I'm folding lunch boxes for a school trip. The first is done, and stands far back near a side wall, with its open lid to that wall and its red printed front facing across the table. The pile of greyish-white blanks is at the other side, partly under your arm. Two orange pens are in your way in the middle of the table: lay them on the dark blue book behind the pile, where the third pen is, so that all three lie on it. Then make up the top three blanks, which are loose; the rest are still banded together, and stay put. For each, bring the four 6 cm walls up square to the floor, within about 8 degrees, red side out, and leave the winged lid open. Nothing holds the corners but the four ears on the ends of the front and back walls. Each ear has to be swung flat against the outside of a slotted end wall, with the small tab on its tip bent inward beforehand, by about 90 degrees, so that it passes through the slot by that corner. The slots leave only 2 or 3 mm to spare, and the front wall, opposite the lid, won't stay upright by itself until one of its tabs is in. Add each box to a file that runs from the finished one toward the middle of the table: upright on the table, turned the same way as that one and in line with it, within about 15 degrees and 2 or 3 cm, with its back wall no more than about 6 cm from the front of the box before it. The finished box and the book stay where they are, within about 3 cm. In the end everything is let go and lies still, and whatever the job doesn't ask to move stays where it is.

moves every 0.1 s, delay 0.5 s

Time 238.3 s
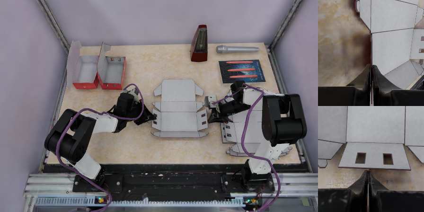C561 R547738360422562498499503600000 L486735366561563547573431497002

R489485512506501500500 L500498499500498520499
R488486512506501500500 L501498499500498520499
R488486512506501499500 L502498500500499520499
R488487513506501499500 L502499500500498519499
R488487513507501499500 L502499500500498518499
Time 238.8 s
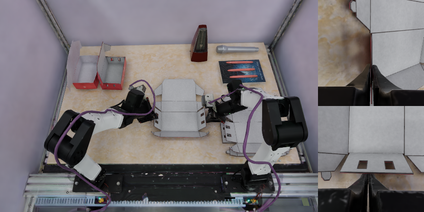C561 R544735360422562499501504600000 L488734367548573548585447496002

R490488514507502499500 L501500500500498517499
R492489515507502499500 L500500500500498515499
R493489515507502499500 L501500500500498515499
R492490514508502499500 L501500500501498517499
R492490515508501499500 L502501500501498518499
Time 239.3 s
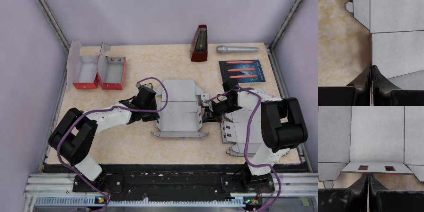C561 R539734359421562497500505600000 L489733366533582548594465496002

R492490515508501499500 L502501500501498519499
R495491514508501499500 L500501499501498514499
R496491515508501499500 L498501499501498510499
R497491515508501499500 L497502499501498506499
R498491515509501499500 L497501499500498505499
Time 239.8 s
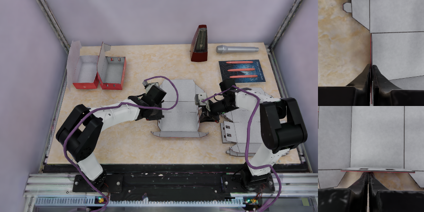C561 R537733359421562498501506600000 L491732366520586547598480496002

R498491515509501499500 L497501499500498505499
R498491515509501499500 L497501499500498504499
R498491513508501500500 L497501499500498504499
R499493511506501500500 L498501498500498502499
R500496508504501500500 L498501499
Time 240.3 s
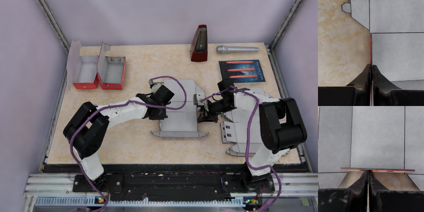C561 R535733359422562497501506600000 L492732366511587548599491495002

R501499504 L498501499
R501500502
hold
hold
hold
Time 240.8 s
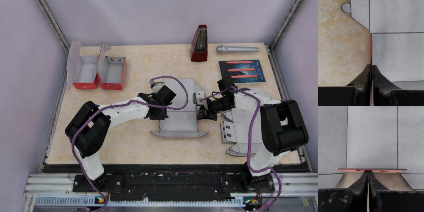C561 R535731362422562502502500600000 L492732367508587549600494496002

R503493500
R505485501
R503479501
R500476499
R490485495497499499500
R482495493496500499500
R483502492495500499500
